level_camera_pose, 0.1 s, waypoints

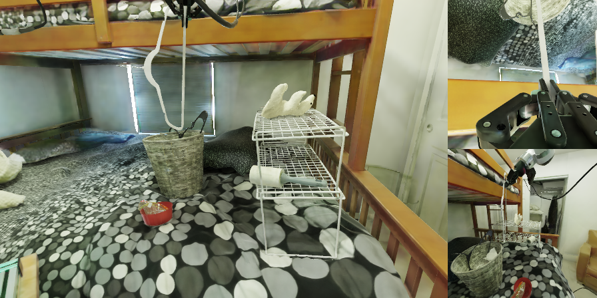R -131 -176 885, -17 72 67, -98 -10 -15, 9. Camera 510, 0 30 95, 100 1 0
R467456471483572567402490485009

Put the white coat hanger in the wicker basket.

R474477480482562576407464507000
